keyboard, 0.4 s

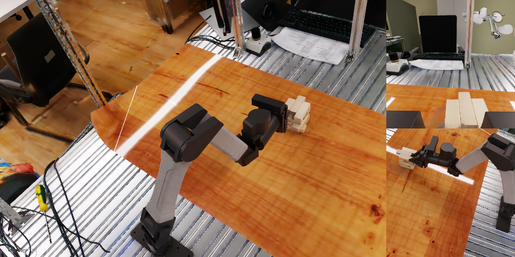R 113 928 838, 55 7 83, 83 1 -56, 21. Camera 1002, -15 74 65, 98 19 0

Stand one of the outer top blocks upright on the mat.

> a17 r33 s3 k6 j4 x7
